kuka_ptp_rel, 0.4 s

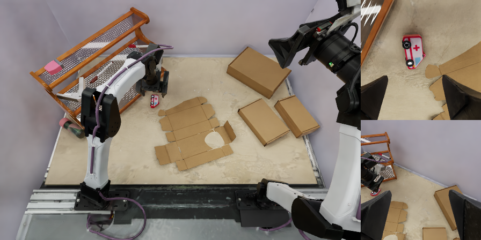R joints -9 67 105 -38 -36 -5, 299 -249 533, 89 46 0, 46 -88 10, 87. L joints -22 128 116 -59 -5 -16, 450 128 91, 32 -4 -95, -10 -100 0, 83. Camera -114 13 861, 48 -1 -88, 0 -100 1

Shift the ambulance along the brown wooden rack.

L: PTP_REL {A1 -0.68, A2 -3.46, A3 -13.97, A4 15.50, A5 -4.71, A6 -5.20}
L: GRIP(82.3)
